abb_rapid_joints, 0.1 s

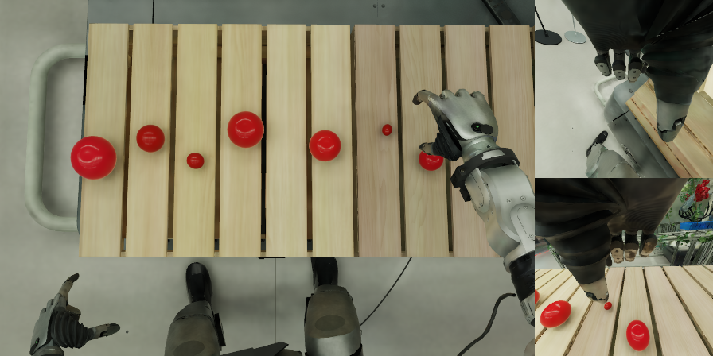R joints -17 -77 36 9 0 -5 -4, 310 -303 394, 6 16 -98, -100 1 -6, 54, tips -12 -71 136, -13 -143 139, 3 -89 86, 15 -87 85, 32 -94 83. L joints 44 55 -3 -26 1 25 10, 115 221 255, 10 -65 -75, 77 53 -36, 93, tips -9 50 135, -13 165 126, 9 88 86, 22 90 84, 38 96 78. Camera 183 -59 1105, 12 -2 -99, -14 -99 1
T_ROB_R: MoveAbsJ [-17.1,-76.6,36.4,8.9,0.1,-5.2,-4.0], vmax, fine, tool0;
T_ROB_R: g_MoveTo 53.9;
T_ROB_R: Set_thumb [-12.0,-71.1,136.5];
T_ROB_R: Set_index [-12.5,-143.3,138.5];
T_ROB_R: Set_middle [2.9,-88.7,86.1];
T_ROB_R: Set_ring [15.3,-87.2,85.0];
T_ROB_R: Set_little [32.5,-93.6,82.9];
T_ROB_L: MoveAbsJ [44.0,54.9,-3.1,-25.7,1.4,24.8,9.9], vmax, fine, tool0;
T_ROB_L: g_MoveTo 93.0;
T_ROB_L: Set_thumb [-9.3,50.4,135.2];
T_ROB_L: Set_index [-13.0,164.8,126.0];
T_ROB_L: Set_middle [8.6,87.8,86.3];
T_ROB_L: Set_ring [22.2,89.8,84.5];
T_ROB_L: Set_little [37.6,95.7,77.9];

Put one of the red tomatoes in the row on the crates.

T_ROB_R: MoveAbsJ [-15.6,-75.8,38.4,7.2,-2.9,-1.6,-5.7], vmax, fine, tool0;
T_ROB_R: g_MoveTo 54.4;
T_ROB_L: MoveAbsJ [52.8,61.5,8.1,-35.4,1.5,27.0,8.3], vmax, fine, tool0;
